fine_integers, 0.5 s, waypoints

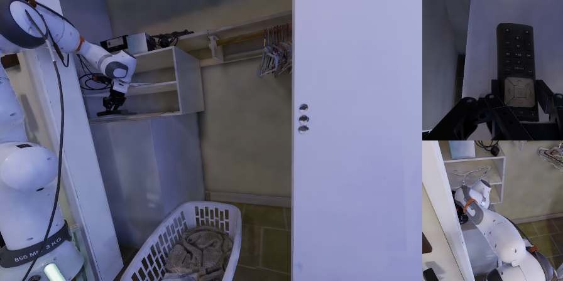R 357 490 868, -23 61 -76, 88 47 11, 47. Camera 81 -621 849, 67 71 -21, 71 -70 -10
35719,49037,86831,-12556,-21896,-5951,4677

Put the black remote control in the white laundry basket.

36165,48983,87675,-12672,-21821,-5865,649
